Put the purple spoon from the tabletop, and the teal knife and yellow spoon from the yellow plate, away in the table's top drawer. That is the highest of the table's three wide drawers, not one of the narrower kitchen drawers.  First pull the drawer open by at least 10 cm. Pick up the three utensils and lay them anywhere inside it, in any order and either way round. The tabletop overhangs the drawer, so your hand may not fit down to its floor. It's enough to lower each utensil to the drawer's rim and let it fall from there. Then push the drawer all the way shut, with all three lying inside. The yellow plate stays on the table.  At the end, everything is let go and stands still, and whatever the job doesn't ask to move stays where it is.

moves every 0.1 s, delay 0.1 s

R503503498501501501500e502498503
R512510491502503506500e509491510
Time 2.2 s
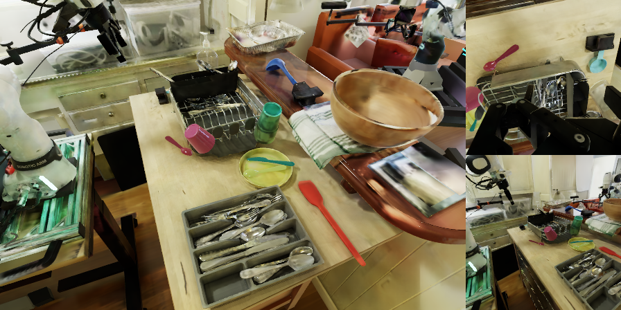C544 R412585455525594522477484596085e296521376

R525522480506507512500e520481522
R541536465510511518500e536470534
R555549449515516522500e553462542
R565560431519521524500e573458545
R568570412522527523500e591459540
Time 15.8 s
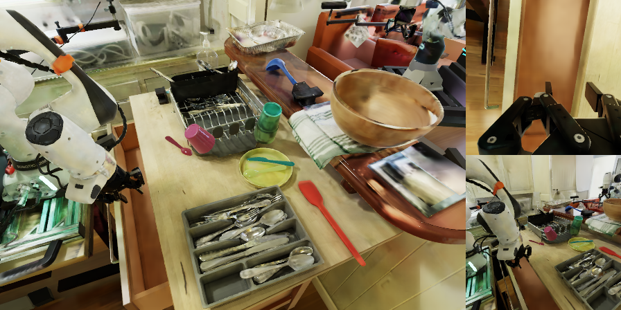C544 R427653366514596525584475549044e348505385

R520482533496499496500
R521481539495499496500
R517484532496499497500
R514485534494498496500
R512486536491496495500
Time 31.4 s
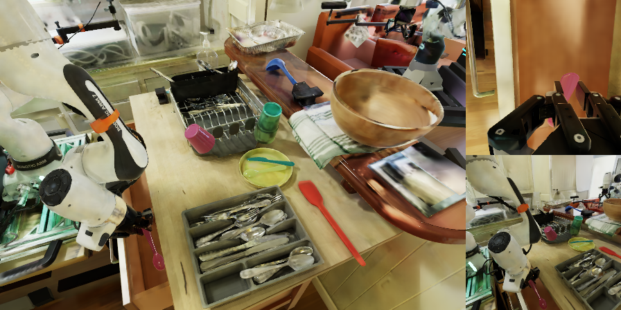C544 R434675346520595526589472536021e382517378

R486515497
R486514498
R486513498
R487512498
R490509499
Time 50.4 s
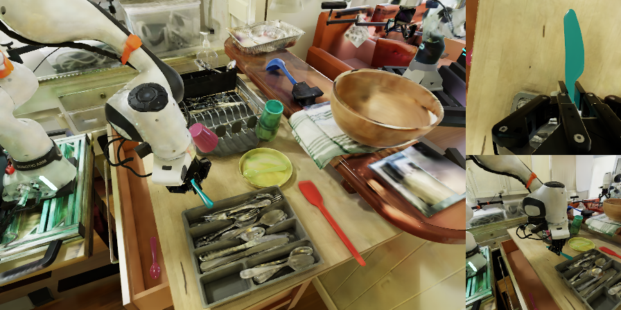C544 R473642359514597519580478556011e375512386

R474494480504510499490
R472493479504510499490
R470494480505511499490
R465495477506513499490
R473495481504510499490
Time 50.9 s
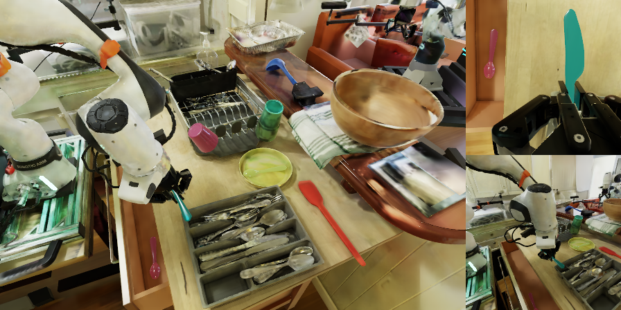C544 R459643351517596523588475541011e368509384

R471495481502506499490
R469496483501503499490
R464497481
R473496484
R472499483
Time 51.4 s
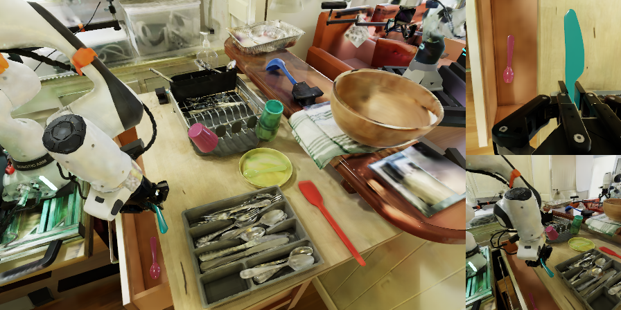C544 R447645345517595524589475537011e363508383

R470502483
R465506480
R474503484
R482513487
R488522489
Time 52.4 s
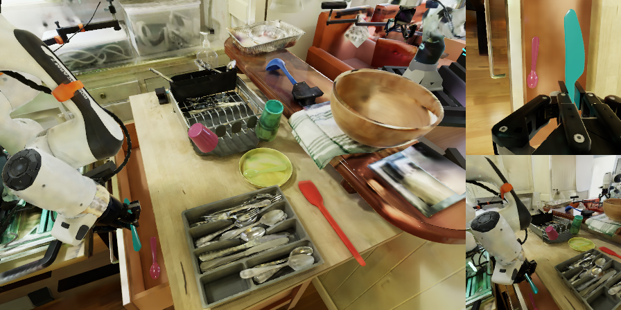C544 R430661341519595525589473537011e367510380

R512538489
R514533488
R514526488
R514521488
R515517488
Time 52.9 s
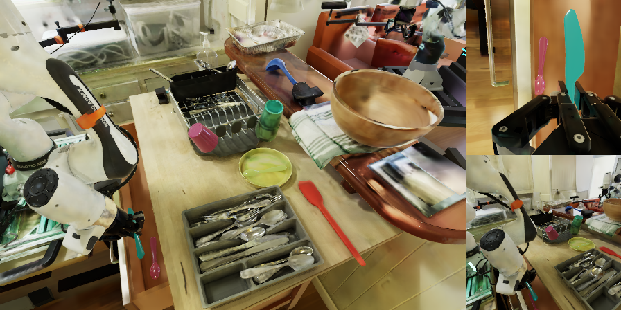C544 R430672341517595525589474537011e378515377

R515513488
R515511489e519512496
R514511489e518512497
R514510490
R514510490
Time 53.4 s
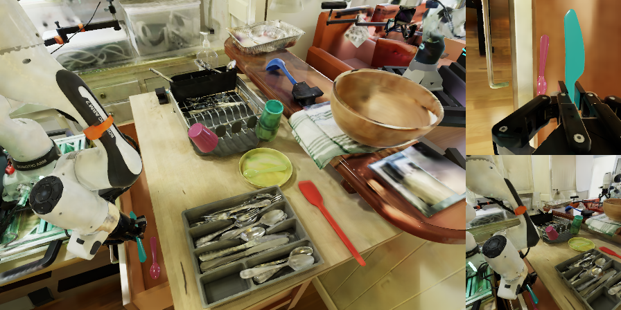C544 R430676341518595525589473537011e382518375

R514511490
R514510490
R514508491499500499517
R514505491499500499517
R514503492499500499517
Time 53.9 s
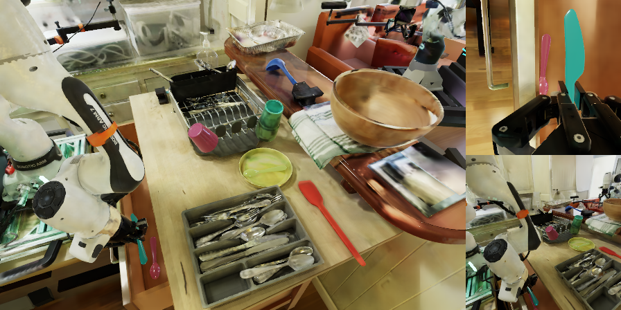C544 R430679340518595525589474537019e385520375

R514502492499500499509
R514501492
R512502493
R507502496
R503502498
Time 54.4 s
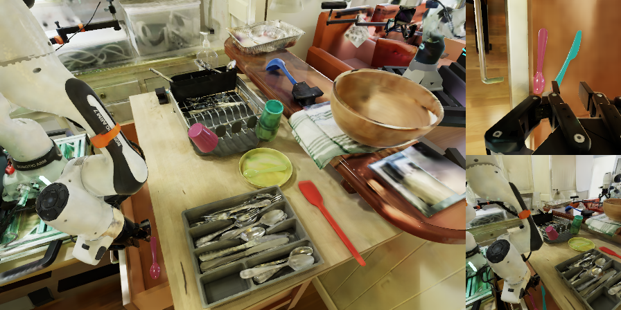C544 R433679339519595524589473537028e386520374

hold
hold
R499498500
R499498501
R499498501
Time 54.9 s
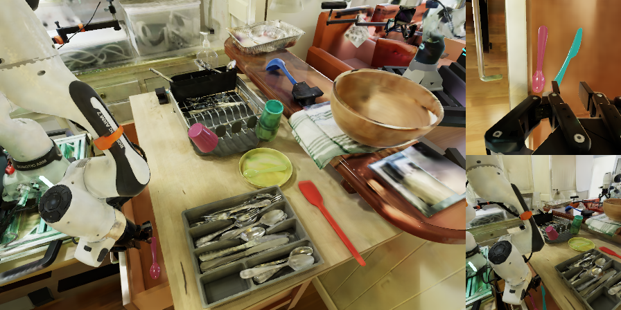C544 R434680338519595524589473537028e387521374

R500498502
R500498502
R500498502
R500498502
R499498502
R499498502
R499498502
R499498502
R499498501
R499498501
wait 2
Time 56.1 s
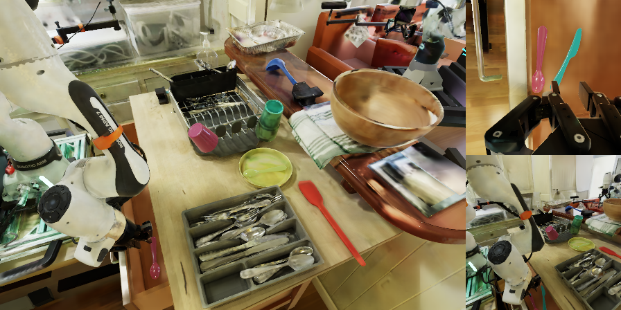C544 R434679338519595524589473537028e387521374

hold
hold
hold
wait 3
R500487499
R500473499
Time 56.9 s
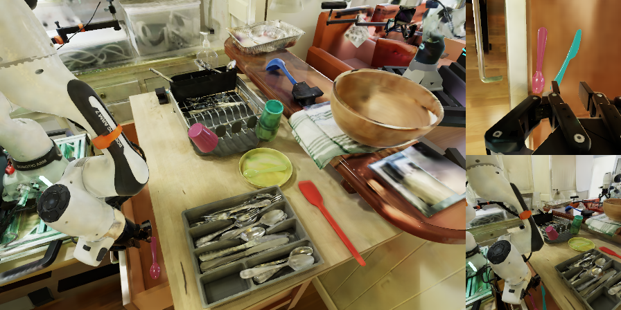C544 R433679338519595524589473537028e384519375

R499451500
R499434502
R505424508
R511421514500499499500
R525431525499495498500
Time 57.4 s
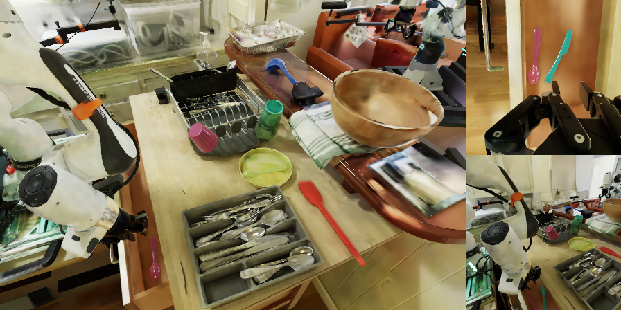C544 R435658337518595524589474538028e372512380

R537444532497492498500
R542463533497491499500
R543479531497492500500
R544489525497492501500
R534495514497494501500
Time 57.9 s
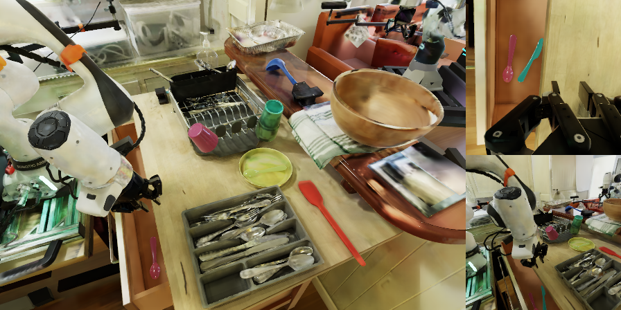C544 R449642350519595524584471546028e359507385

R536498511496490501507
R540500512494486500507
R539502511494486500506
R544504514493483500500
R547506514493480499500
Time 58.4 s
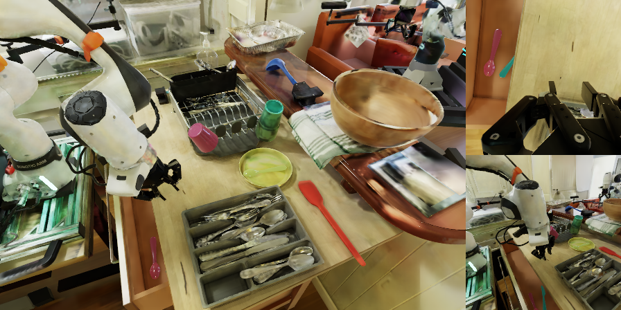C544 R461639358518596522575472559036e364508387

R543507511493481499500
R545508512493480499500
R547508514493478499500
R544508512493481499500
R546508514493480499500
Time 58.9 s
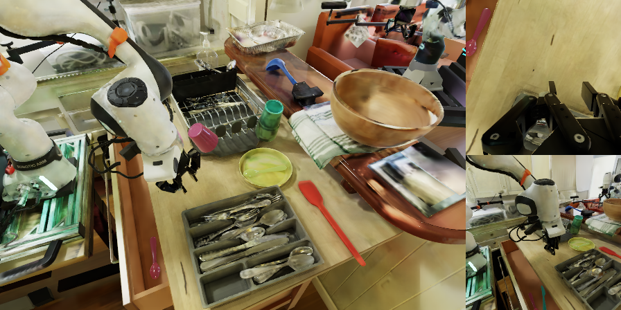C544 R473639364516597519562475575036e371510388

R548509516493478499500
R543508514494480499500
R546509517494479499500
R547509518493478499500
R543509516494480499500
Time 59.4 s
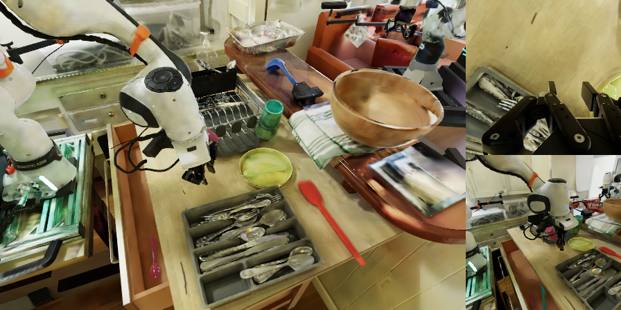C544 R486639371515598516543479588036e379514390

R545510519494480499500
R547511520493479499500
R543511518494480499500
R545511521494479499500
R547511523494478499500
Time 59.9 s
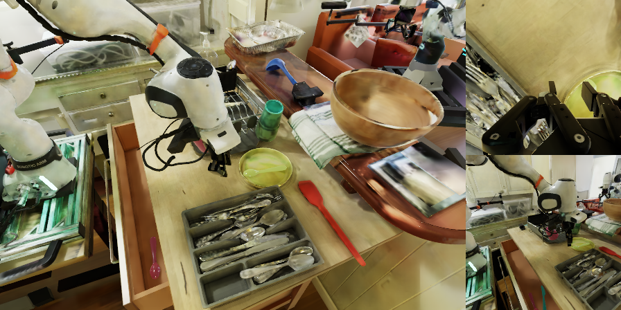C544 R498639378515598512522484596036e387518392

R543511520494480499500
R545512522494480499500
R546513523493479499500
R543512521494480499500
R541512520494482499500
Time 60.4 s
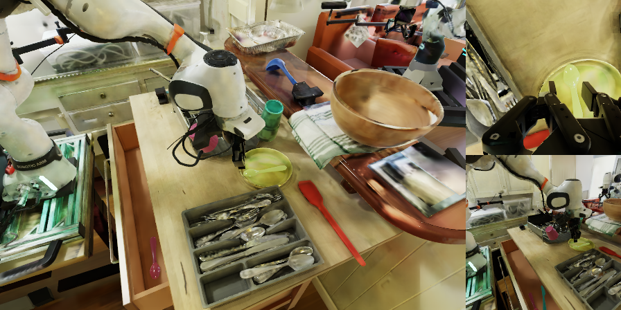C544 R511639386516598509500491600036e394524394

R537513518495483500500
R534512515496485500500
R530512513496487500500
R526512511497489500500
R521512509497491500500
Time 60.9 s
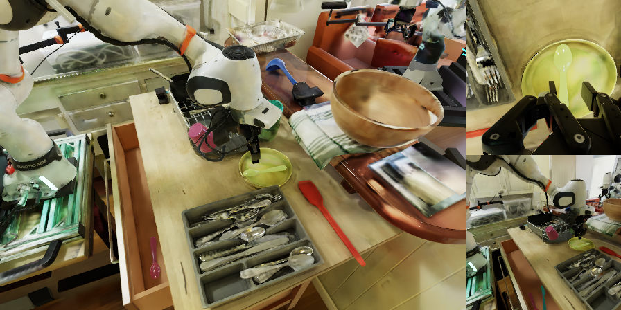C544 R520639391516598507486495599036e400528396

R518512508498492500500
R517511508498492500500
R516511508498492501500
R517511509497492501500
R517511509497492501500
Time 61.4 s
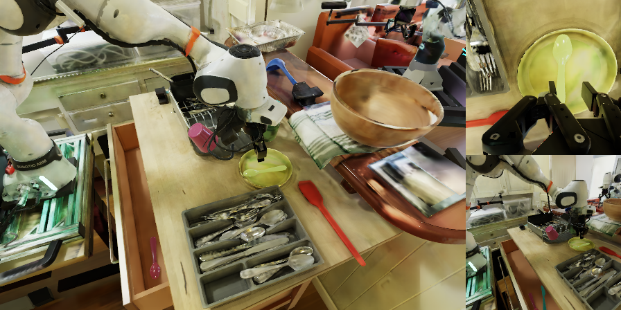C544 R523639393517598506480498598036e402531397

R515511508498493500500
R512512506499494501500
R510512504499495501500
R509511504499496501500
R508511503499496501500
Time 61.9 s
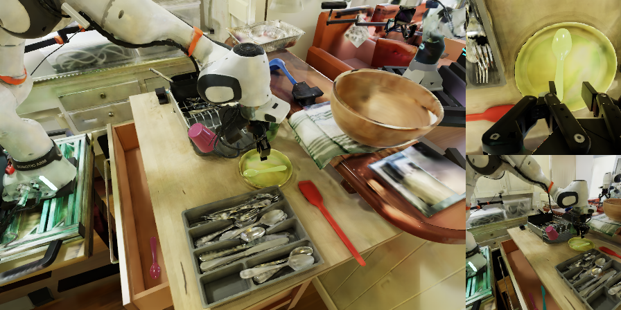C544 R525640394517598505478498598036e403533397

R508511503499496501500
R507510503499497501500
R506507502
R504504501
R501500500
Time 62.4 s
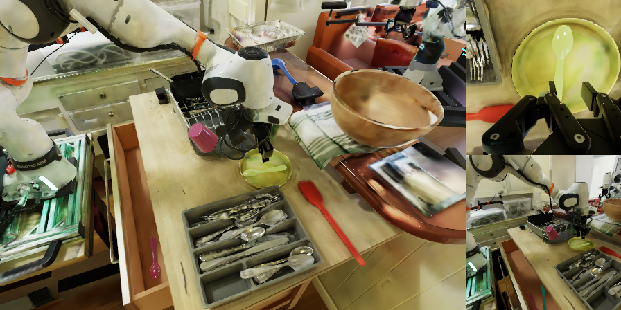C544 R527643395516599505475499597036e405535397

R500498499
R498497499
R498498499
R497499500
R497499500
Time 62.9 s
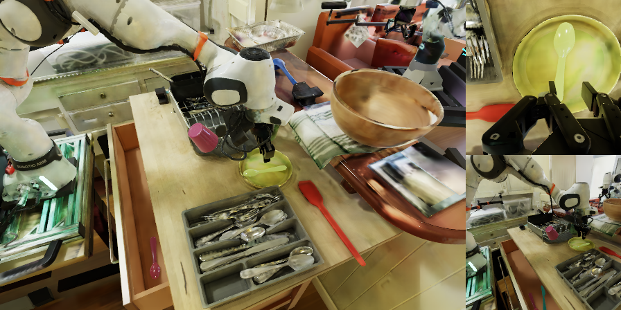C544 R527643395516599505475499597036e406535397

R497499501
R497499500
R497499500
R497499500
R497499500
R497499500
R497499500
R497499500
R498500500
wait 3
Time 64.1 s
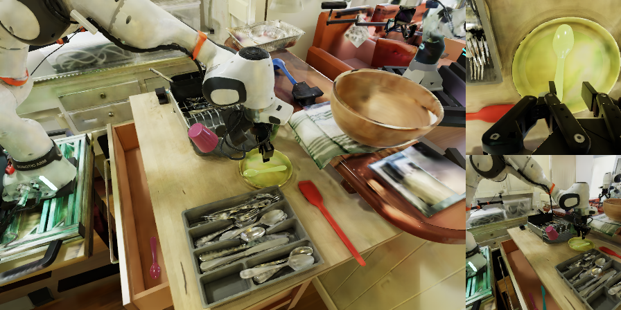C544 R527642395515599505475499597036e406535397

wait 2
R502513501
R503526501500501499500
R504526501
R508531501
R511532501500502497500
R513531501500502497500
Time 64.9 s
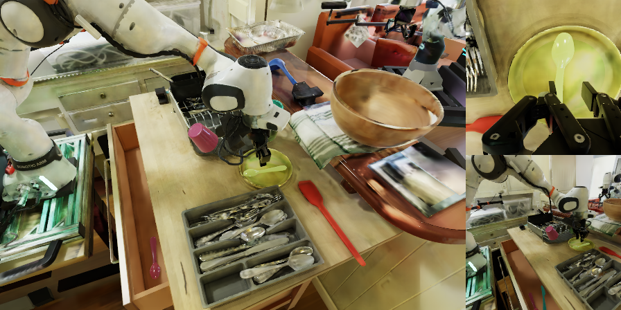C544 R525650395514599505475499597036e407537397

R513526501501502497500
R513522501501502497500
R513518501501502497500
R513513501501502497500
R514513502501502497500
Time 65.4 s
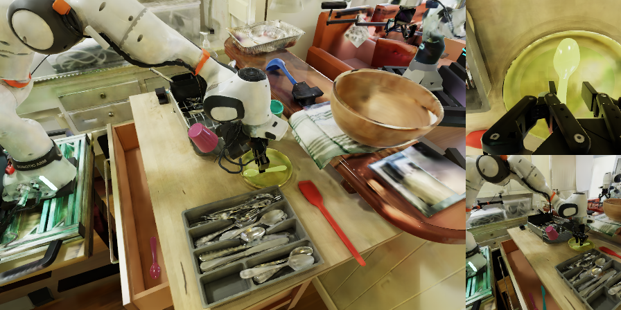C544 R524656395513599504475499597036e409540397

R514513502501502497500
R514513502501502497500
R515514502501502496500
R515512501501502496500
R515511501501502497500
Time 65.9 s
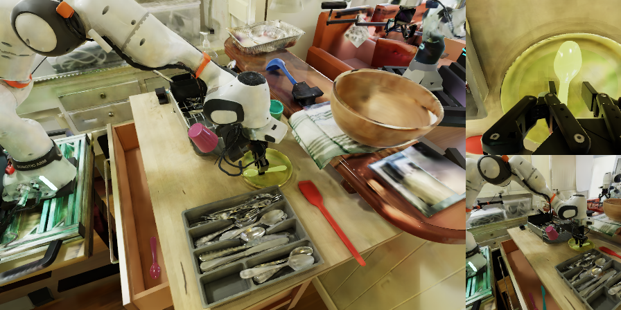C544 R524659395513599504475499597036e410541398

R514510502501502497500
R514509502502502497500
R515508502502502497500
R515508502502502497500
R515508501501502496500
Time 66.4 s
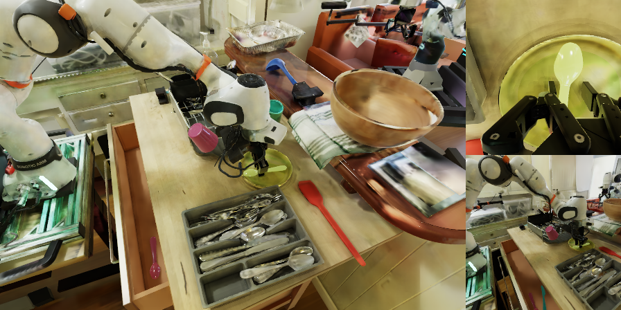C544 R524660395513599504475499597036e410542398

R515507501501502496500
R515507501501502497500
R514506502502502497500
R514506502502502497500
R513506501501502497500
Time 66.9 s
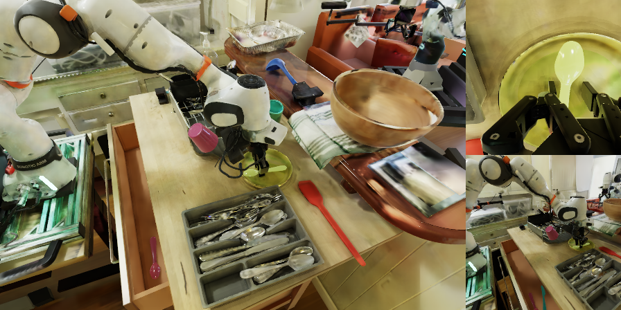C544 R526661395515599504476499597036e411543398

R510505501
R506504500
R503504500
R501504500
R500504500
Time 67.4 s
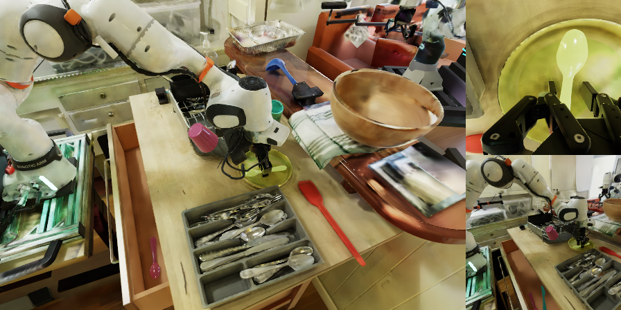C544 R528661395516599505477499597036e412544398

R499504500
R499504500
R499504500500501501465
R499504500500501501465
R499504500500500501467
R497505501500500501476
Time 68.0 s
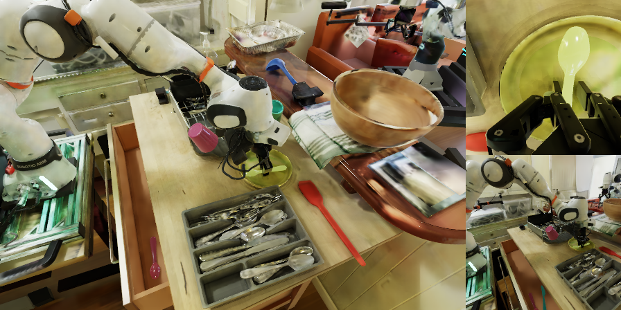C544 R529661395517598505477499597016e412544397

R496505502500500501485
R496505502500500501486
R496505502500500501486
R496505502500500501486
R496505502
R496505502
R496505502
R496505502
R496505502
R496505502
R496505502
R496505502
R496505502
R496505502
R496505502
R496505502
R494491502500501501490
R492477501501502501490
R488455499501504502490
R484433496502505502490
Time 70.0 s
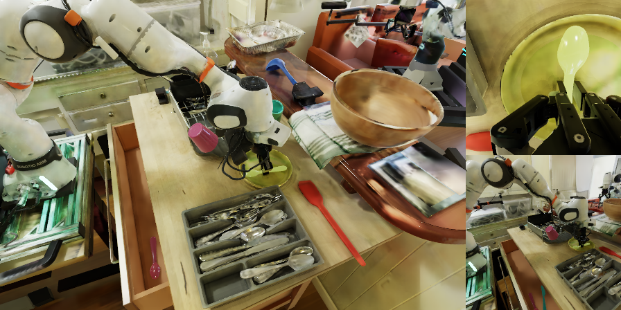C544 R529660395518598505478499598014e410542397

R472424489503509503490
R461425483504513504490
R449443477505518505490
R441461474506521505490
R449476480505516505490
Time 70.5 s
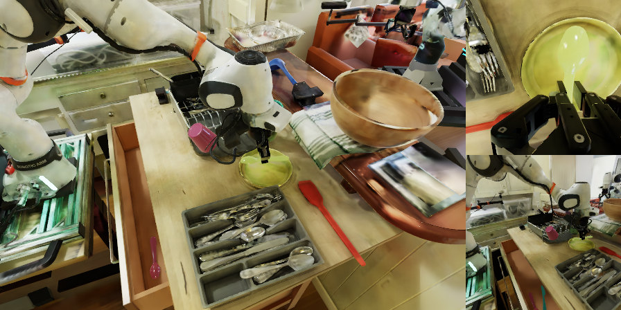C544 R524640389517598507495493600014e403532396

R448484480505517505490
R447486479506518504490
R452486481505516503490
R451484478505517502490
R450483477506519502490
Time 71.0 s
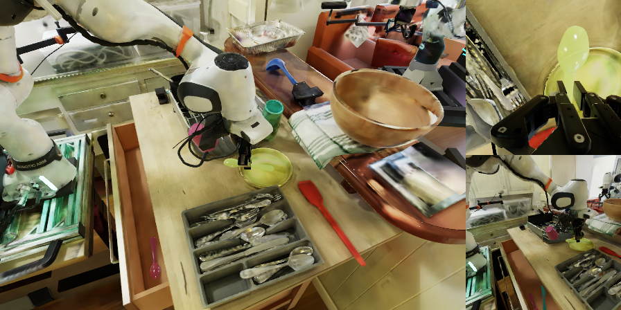C544 R510639381514599510517488598014e395525394

R456484481505517501490
R453484480505518501490
R452485479506519501490
R456485483505517500490
R454485481505518500490
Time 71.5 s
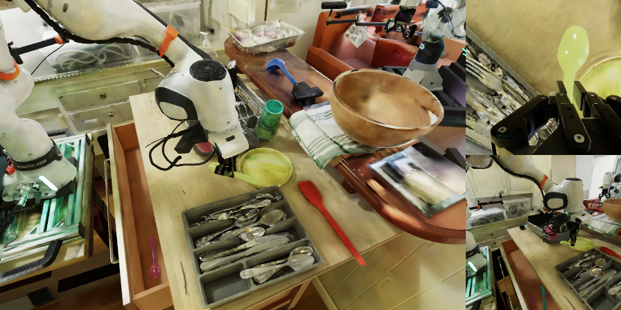C544 R498639372513598513539482590014e388519391

R452485480506519500490
R457486484505516500490
R454486482506517500490
R452487481506519501490
R458487485505517500490
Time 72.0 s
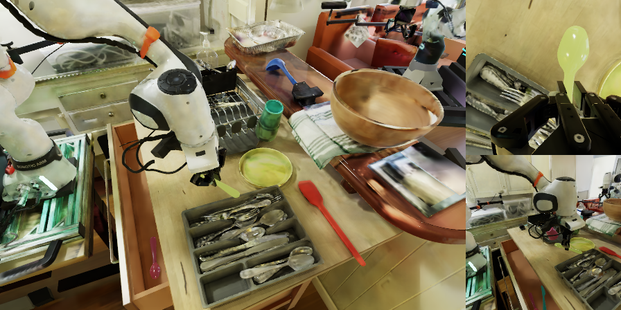C544 R486638363514598516558478578014e381515389

R456488484505518500490
R454488484506520500490
R459488488506516500490
R456488486506517500490
R454489485506519500490
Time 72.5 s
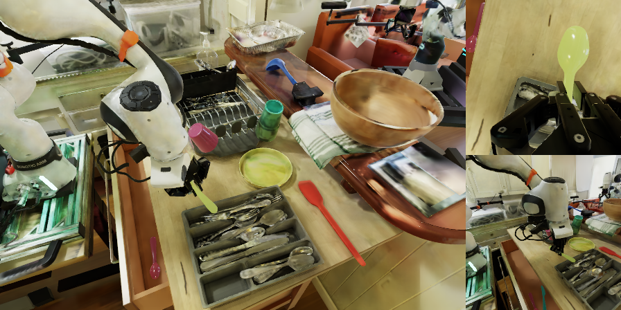C544 R474639355516597518575476562014e374512387

R460489489505517500490
R457491488506517500490
R455492488506519500490
R460493491505516500490
R457496491504510499490
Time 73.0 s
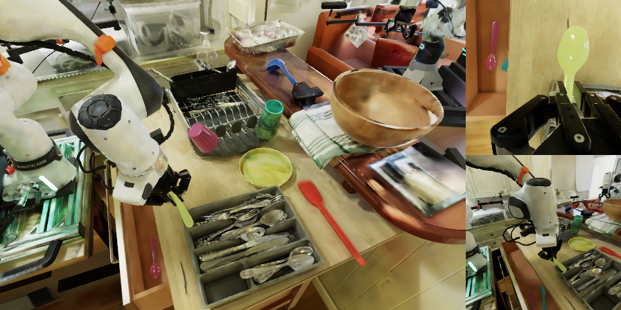C544 R461640347517596520587475542014e368509385

R456498492503505498490
R452500490502503498490
R461498494501500497490
R460501495501499497490
R459505495501498497490
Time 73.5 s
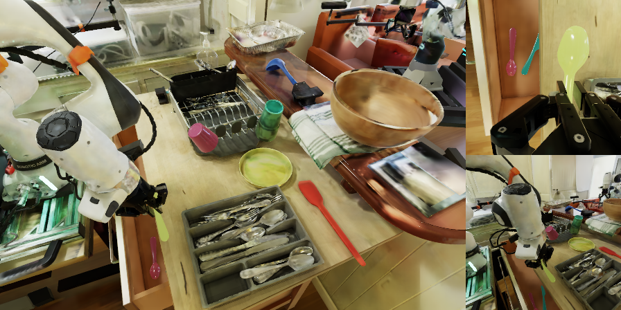C544 R448643341517596521590476536014e363508383

R455509493501498497490
R464506496501498496490
R470513499500498496490
R476521501500498496490
R479525502500497497490
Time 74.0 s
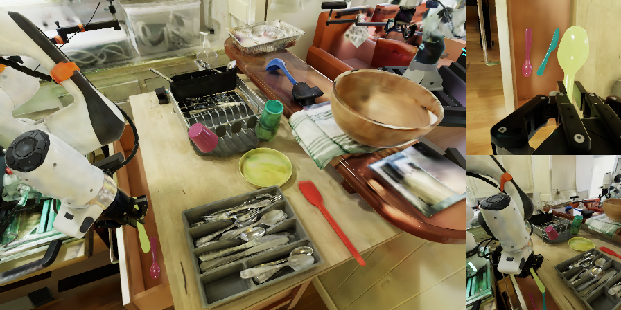C544 R436650338519596521590474535014e364509382

R484535502500497498490
R489541501
R493540501
R497540502499497500490
R501535501499497500490
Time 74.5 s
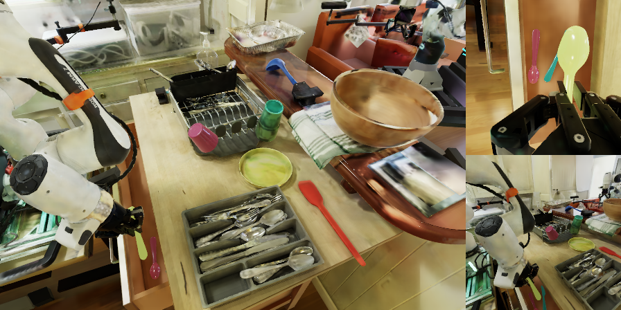C544 R432664338520596522590474535014e373512380

R503530499
R504522498499498498490
R504517497499498498490
R503512498499498498490
R503507498500498498490
